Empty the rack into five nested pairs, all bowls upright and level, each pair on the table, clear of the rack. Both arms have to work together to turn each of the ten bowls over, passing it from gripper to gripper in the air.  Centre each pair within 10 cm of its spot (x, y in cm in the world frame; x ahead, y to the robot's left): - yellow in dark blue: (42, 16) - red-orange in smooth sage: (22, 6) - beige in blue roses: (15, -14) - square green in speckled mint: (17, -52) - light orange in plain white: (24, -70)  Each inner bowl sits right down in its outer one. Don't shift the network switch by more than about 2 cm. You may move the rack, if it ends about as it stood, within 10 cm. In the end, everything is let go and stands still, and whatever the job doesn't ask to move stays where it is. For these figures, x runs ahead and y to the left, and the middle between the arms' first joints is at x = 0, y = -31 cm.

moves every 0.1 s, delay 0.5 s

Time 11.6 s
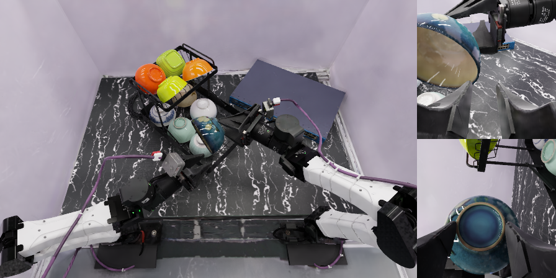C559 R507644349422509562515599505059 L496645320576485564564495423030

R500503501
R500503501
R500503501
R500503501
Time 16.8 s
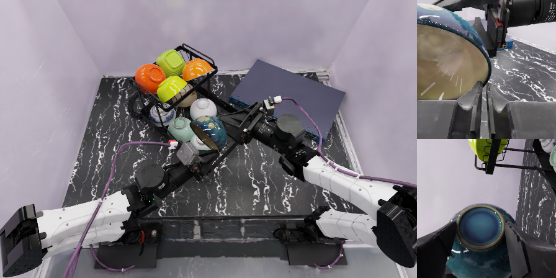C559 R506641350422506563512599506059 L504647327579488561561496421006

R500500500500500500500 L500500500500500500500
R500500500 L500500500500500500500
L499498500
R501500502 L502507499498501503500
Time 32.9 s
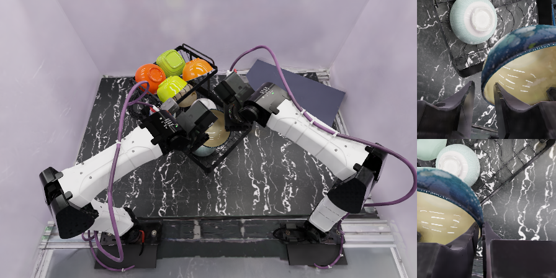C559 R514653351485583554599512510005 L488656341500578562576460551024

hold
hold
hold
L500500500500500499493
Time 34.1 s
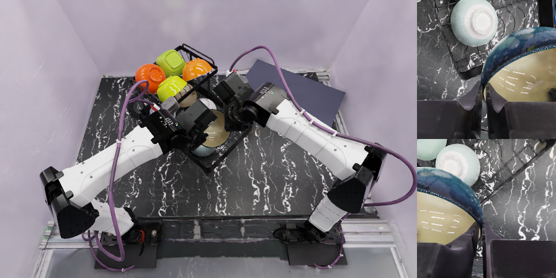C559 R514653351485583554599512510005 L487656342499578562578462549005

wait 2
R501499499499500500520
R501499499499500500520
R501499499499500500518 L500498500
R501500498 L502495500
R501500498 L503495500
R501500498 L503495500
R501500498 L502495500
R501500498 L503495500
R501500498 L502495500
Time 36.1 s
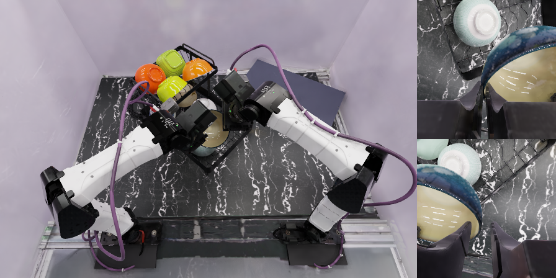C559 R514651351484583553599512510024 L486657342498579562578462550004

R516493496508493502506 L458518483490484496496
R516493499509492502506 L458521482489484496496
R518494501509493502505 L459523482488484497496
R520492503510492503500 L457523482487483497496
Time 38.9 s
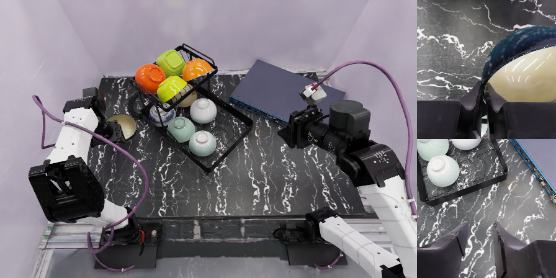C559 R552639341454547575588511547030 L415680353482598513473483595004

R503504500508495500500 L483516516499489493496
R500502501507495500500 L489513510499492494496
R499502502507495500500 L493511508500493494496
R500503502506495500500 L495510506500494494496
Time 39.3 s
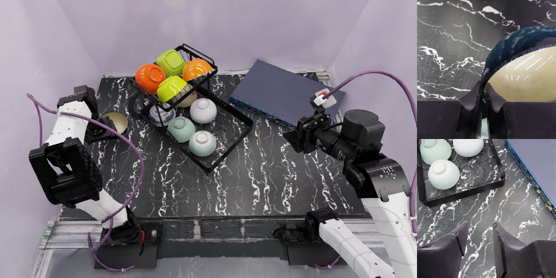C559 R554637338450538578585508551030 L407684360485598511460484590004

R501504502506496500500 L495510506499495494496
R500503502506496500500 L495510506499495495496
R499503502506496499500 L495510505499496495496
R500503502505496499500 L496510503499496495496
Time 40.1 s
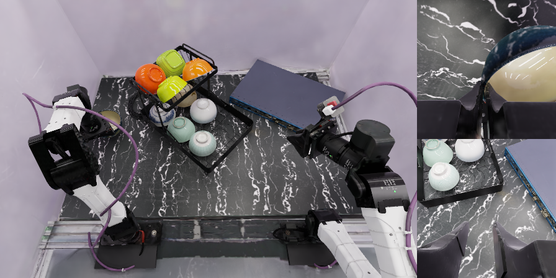C559 R557638336446531579583504555030 L400689367489599509447486584004

R499504505503498499500 L502504500499499496496
R499504505502498499500 L502505499499499496496
R499503504 L502505499499499496496
R500501503 L503506497498499497496
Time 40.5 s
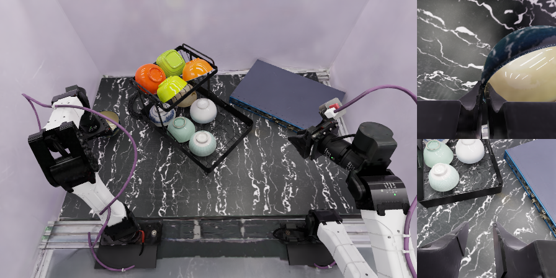C559 R557637336446529579583503556030 L398691368490599509444487582004

R500501502 L502504497
R500502501 L502502497
L502501497
L501501497
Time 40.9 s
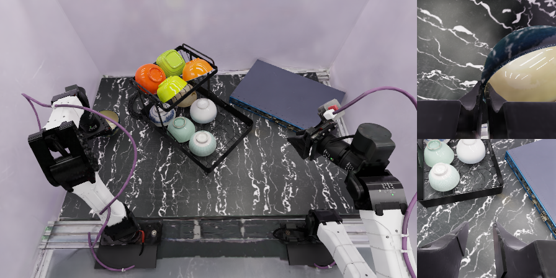C559 R557638336445528578582502557030 L398691369490599509443487581004

L501501497
L501501497
L501501498
hold
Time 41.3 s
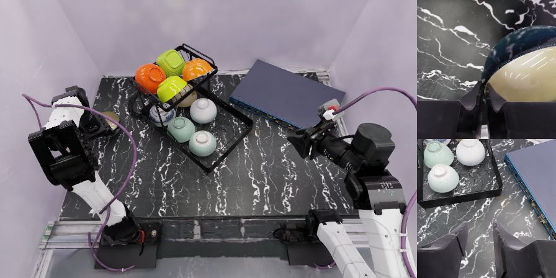C559 R557638337444527578582501558030 L398692369492599509443488581004

hold
hold
hold
L501506501500501499496
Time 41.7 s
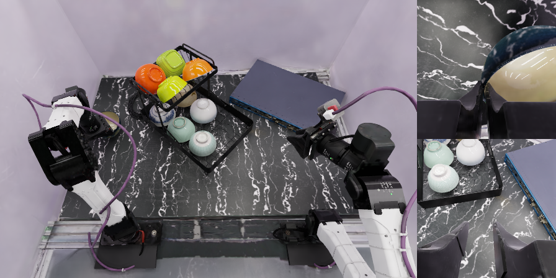C559 R557638337444527578582501558030 L398692368492599508442489581004

L503512503
L503516503
L502518503
L502516502
L502512503
L502507503
L502505503
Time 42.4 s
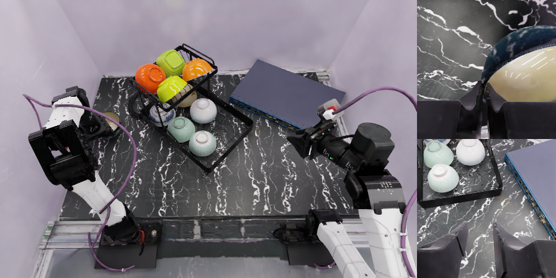C559 R557638337444527578582501558030 L398693368493599507442490581004

L502505502501501500514
L502505501500501499509
L503505501500501499508
L503505498
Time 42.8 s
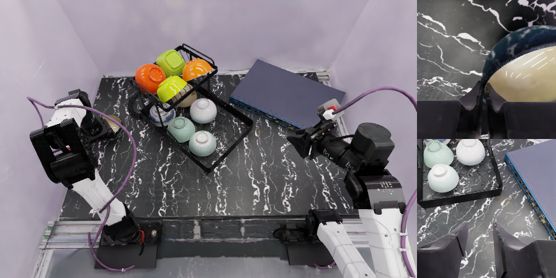C559 R557638337444527578582501558030 L398696368493600507442491581004

L503506497
L503505496
L502504497
L501503497499500500508
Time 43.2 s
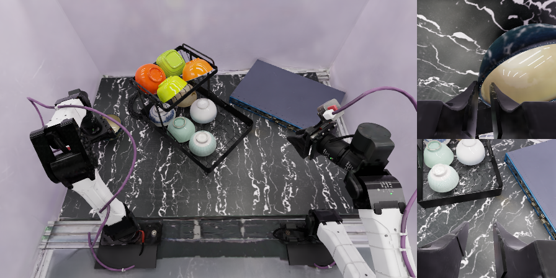C559 R557638337444527578582501558030 L398696370493599509442489581014

L500501498499500500508
L500500499499500500507
hold
hold
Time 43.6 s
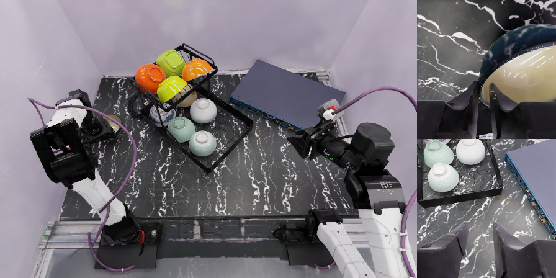C559 R557639337444527578582501558030 L398697369493599509442489581013

L500498501
L500494501
L500491501
L500484501
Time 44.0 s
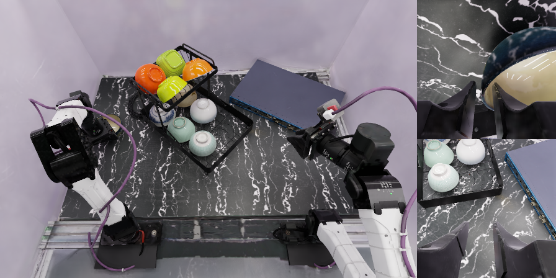C559 R557639337444527578582501558030 L399698369494600508442490581021

L500478500
L502477500503502502500
L504480499504504503500
L509479498506509506540
L513476497508514508540
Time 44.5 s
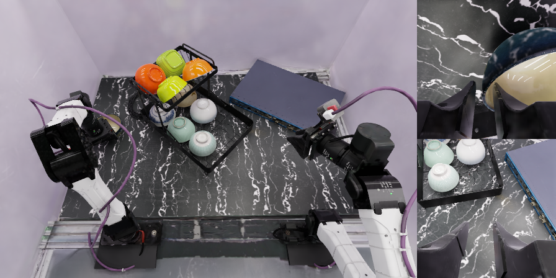C559 R557639337444527578582501558030 L399698369494600507442491581021

L518475495510519511535
L517474496512522514508
L517476497513524516505
L516477498513524517500
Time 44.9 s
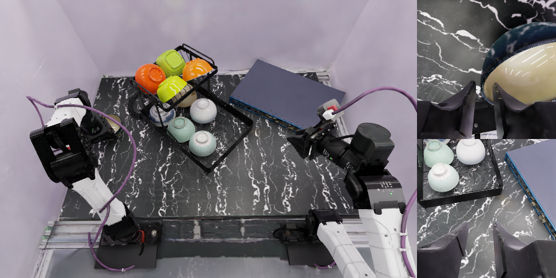C559 R557639337444527578582501558030 L399695369494600507443491582027

L516478499514524517500
L516479500514524517500
L517480500514524517500
L517480501515524517500
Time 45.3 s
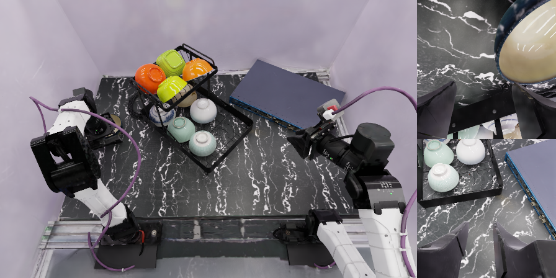C559 R557639337444528578582501558030 L406690366490598515457482589067

L518481501515524517500
L518481501516524517500
L518481502516524517500
L519481502516524517500
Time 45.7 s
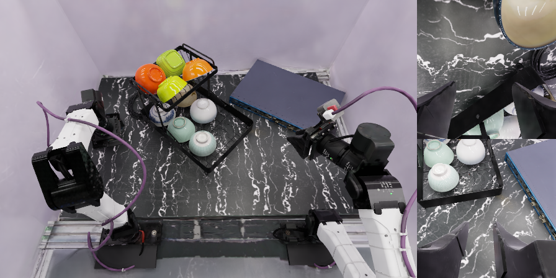C559 R557639337444528578582501558030 L412687364485595526478471593067

L519481503517524517500
L519482503517523517500
L520482503517523517500
L520482504518523516500
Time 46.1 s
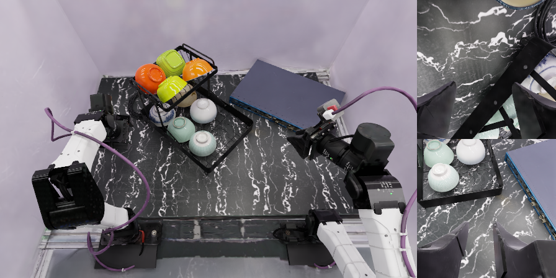C559 R557639337444528578582501558030 L420684362482589541508459591067

L521482504518523516500
L521483504518522516500
L522482505518522516500
L523482505519522516500
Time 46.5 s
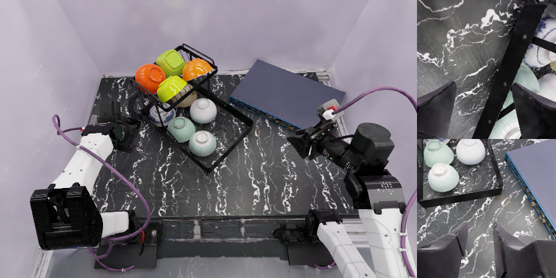C559 R557639337444528578582501558030 L428681360484582555534452581067

L523482506519522515500
L524483506520522515500
L525482507520522514500
L526482507520522514500
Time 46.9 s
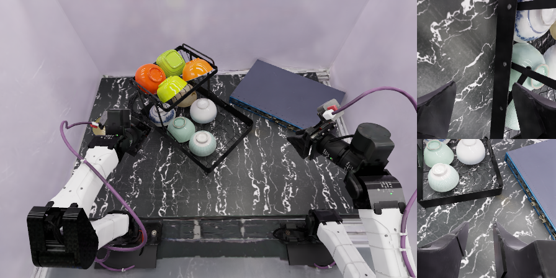C559 R557639337444528578582501558030 L436680358490574566557450565067

L526482507520522514500
L528482507521522513500
L529483507521522513500
L530483507521523512500
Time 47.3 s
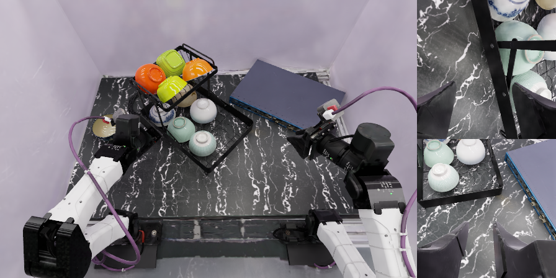C559 R557639337444528578582501558030 L445679357499566575576451544067

L532483508521523512500
L533483508521523511500
L536487508520524511500
L537490508519524511500
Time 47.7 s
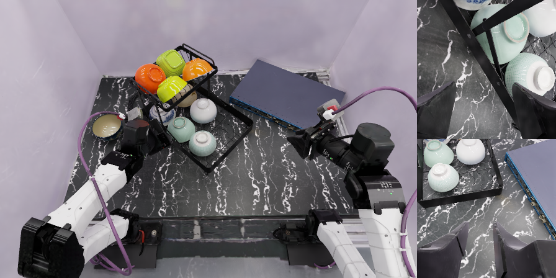C559 R557639337444528578582501558030 L453679356510558581588458520067

L538493509519525511500
L539494509519525510500
L529490509517519506500
L527490509516517505500
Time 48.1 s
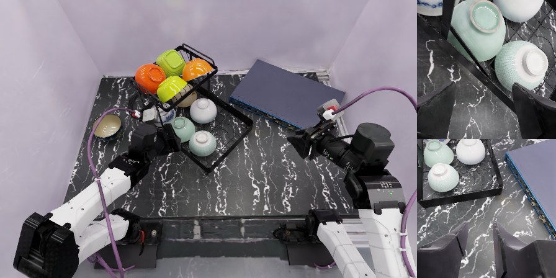C559 R557639337444528578582501558030 L462678356522550584594468495067

L526488509516515504500
L527490508515516504500
L522490507513513503500
L519487507513511502500
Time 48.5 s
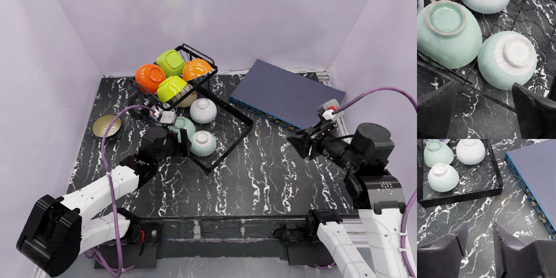C559 R557639337444528578582501558030 L472682357536547581593480470067

L517486508513510501500
L518487507512509500500
L517487507511509500500
L517486506511508499500
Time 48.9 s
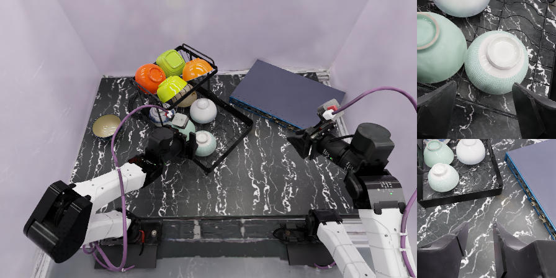C559 R557639337444528578582501558030 L478684357544545578589489456067

L517485507511509499500
L516485507511508499500
L513483507510506498500
L511481507510505497500
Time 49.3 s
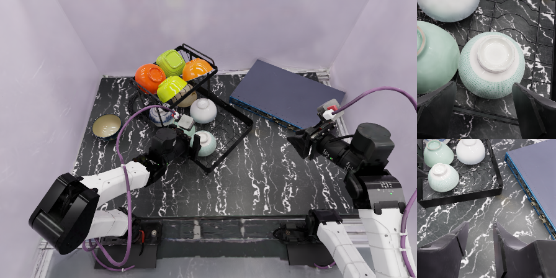C559 R557639337444528578582501558030 L482686358548544576586494449067

L510479507509503496500
L509480507509503496500
L508481507508502496500
L508481506508502496500
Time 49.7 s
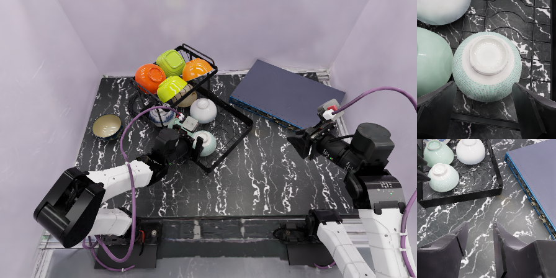C559 R557639337444528578582501558030 L484688358551544574583497444067

L507482506507502497500
L506485505506502497500
L504489504504501498500
L502491503503500498500
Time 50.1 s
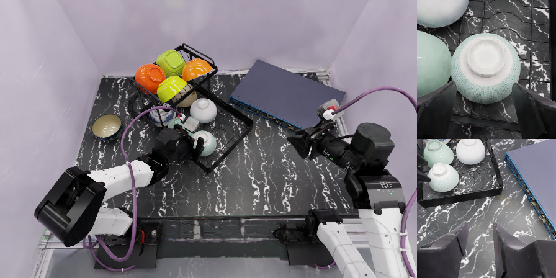C559 R557639337444528578582501558030 L485687358552543574582498443067

L501494502
L500496501
L500497501
hold
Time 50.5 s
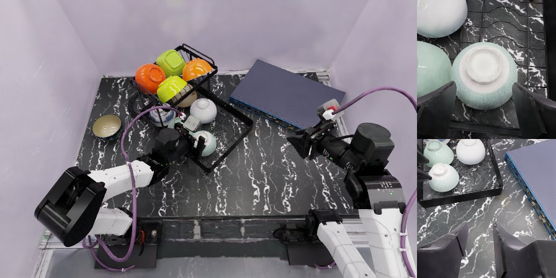C559 R557639337444528578582501558030 L486684359554538575581500441067

hold
hold
hold
hold
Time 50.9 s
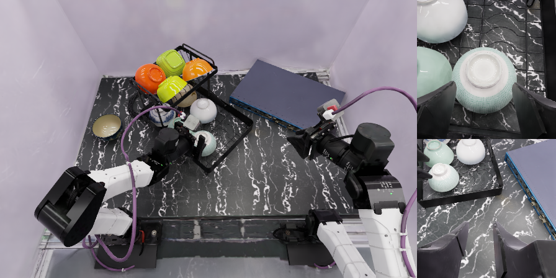C559 R557639337444528578582501558030 L487683360555536575581500441067

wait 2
L499502499
L499502499
R497500501500500501500 L503504504499500501495
R494500502501499502500 L507506510499500501495
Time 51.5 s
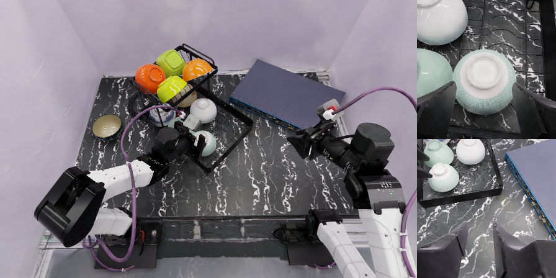C559 R557639337444528578582501558030 L487682360555536575581500441067

R491500503 L511510514
R488499504501499503500 L512516517
R486497505502499504500 L509518513
R485496506502500505500 L507514511
R484497506502501506500 L505509508
R483496506502501506500 L504506506
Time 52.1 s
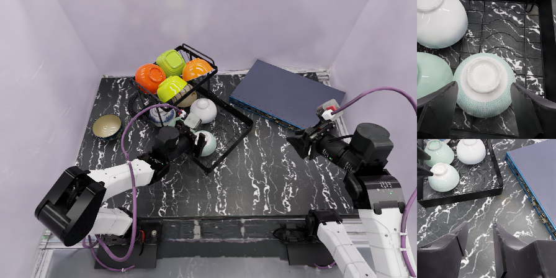C559 R556639337444528578581502558030 L488682362555535576581500441063

R484496505503502507500 L503504504
R485495505503502507500 L502503503
R485495504503502507500 L501504503501500500494
R485492503504502507500 L501505502500500501494
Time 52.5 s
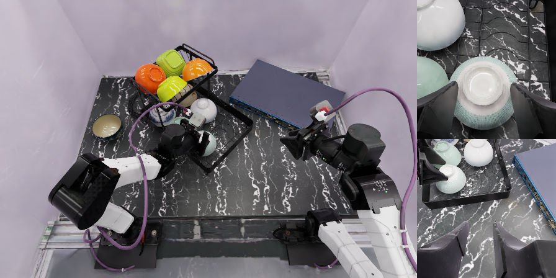C559 R551640337440527576579503561030 L490687365555538574581500441063

R485491502504502507500 L500506502500500501491
R485492501504503507500 L500506501500500501495
R485492500504503508500 L500503501500500501489
R486492500504503508500 L500502501500500501492
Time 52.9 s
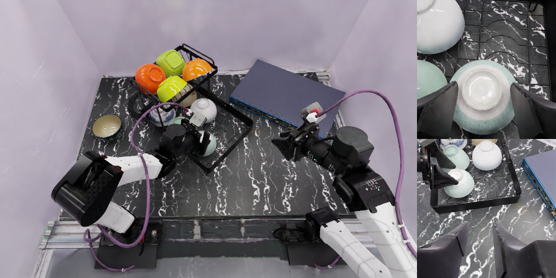C559 R546641336438524574578506563030 L491686365555536575580500441062

R487491500504503508500 L499502500500500501481
R487489499505503509500 L500502499500500501484
R487488498505503509500 L500496499500500501485
R487489497505503509500 L499490499499500501485
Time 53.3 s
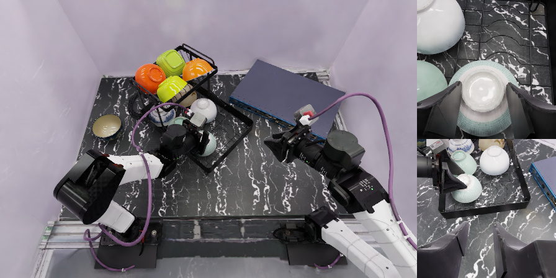C559 R540642335436521574576508564030 L491687366555536575581500441052

R487488497505503509500 L500483499
R487489497505503509500 L499477499
R488489497504503510500 L500471497498500495490
R488489496504503510500 L501465497497499489490
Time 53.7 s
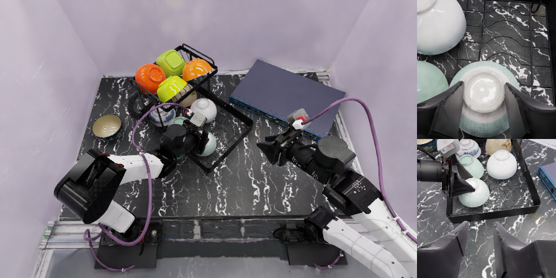C559 R535643334435518573575510565030 L491687366555536576581500441048

R488489496504503510500 L505456497495499481490
R487489495504503510500 L508450495492498475490
R487490495503503510500 L509447493489498471490
R488491495503503509500 L510446490488498469490
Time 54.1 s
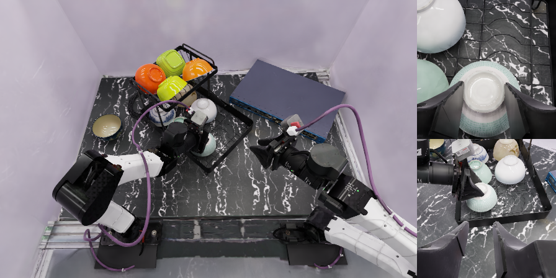C559 R530643331433513573574512566030 L491687366554540574581500441048

R488492494503503509500 L512447486486499468490
R488492494503503509500 L513449483485499468490
R488491492503503510500 L512450481484499469490
R488491492502504510500 L512450481485499469490
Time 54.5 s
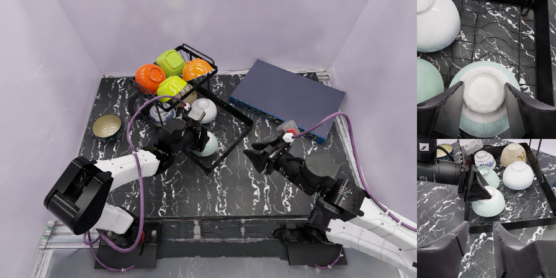C559 R525642328431508572572514568030 L492681364557540572581488443048

R489491491502504510500 L511449480485499469490
R490490491502504510500 L511449479485499468490
R491491491502504510500 L511451478484500468490
R492491491502503510500 L511453476484501468490
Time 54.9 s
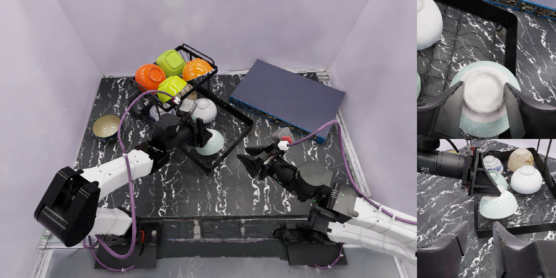C559 R520643325430503571571515569030 L495672360564535569577461449048

R492491491502503510500 L510457475483501469490
R493491491502503509500 L509460474483501470490
R497490495502503508500 L506468479488502476490
R498491496502503506500 L506472479489502478490
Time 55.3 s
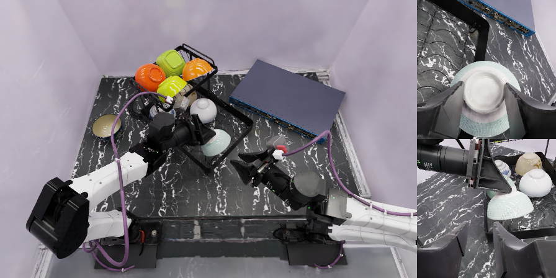C559 R515643320430499571570518569030 L498663355569529566566437459048

R500492497501503505500 L505473481490502479490
R499495496501502504500 L505473481491502479490
R499495496501501504500 L503473484494502482490
R500496498501501503500 L502473486495502483490
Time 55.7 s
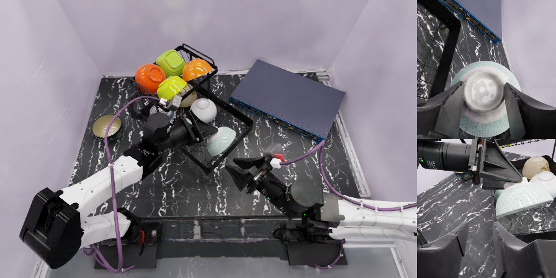C559 R511643316430494571568521570030 L500655351573523564550418472048

R500497498 L502474487496502484490
R500498497 L502475486496502485490
R499499497501501502500 L502476485496502485490
R499499497 L501475485497502485490
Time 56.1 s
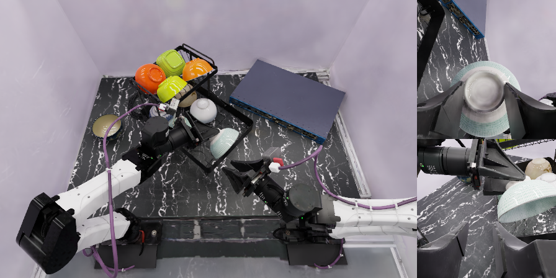C559 R510642315431492572569523569030 L502652347576520562538409482048

R499499497 L500477487498502486490
R500497498 L499479490499501488490
R501498499 L499481492500501490490
L499483493501502492490
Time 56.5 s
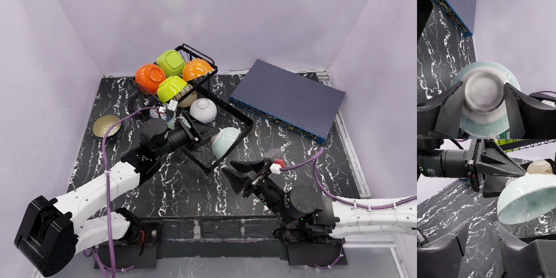C559 R510641314431490572569524569030 L503649345577517561530405489048

L499484493502501493490
L499484493503502493490
L499485494503501494490
L500489496502501495490
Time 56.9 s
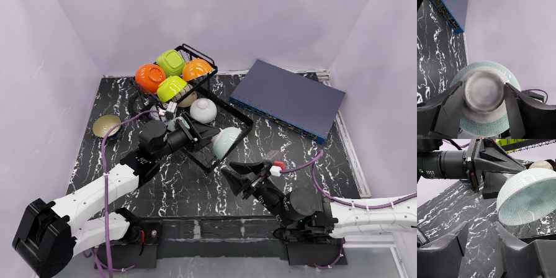C559 R509641313432489572569525569030 L503647343578515561524403493047

L500494498
hold
L500503500
L500503500
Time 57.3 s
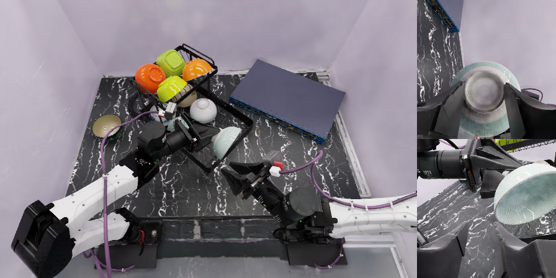C559 R509641313432489573569524568030 L503645342579512560520402493047

L500503500
L500502501
L500502501
L500502501
